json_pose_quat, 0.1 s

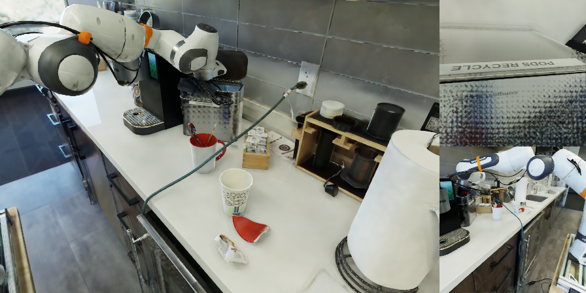R 791 246 96, 8 30 -95, -61 77 19, 55. Camera 233 -585 548, 53 65 -54, 78 -62 2
{"arm": {"position": [0.791, 0.246, 0.096], "rotation": [0.087, -0.314, 0.937, 0.128], "gripper": 0.055}}

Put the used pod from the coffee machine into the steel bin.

{"arm": {"position": [0.799, 0.245, 0.096], "rotation": [0.092, -0.306, 0.939, 0.132], "gripper": 0.059}}
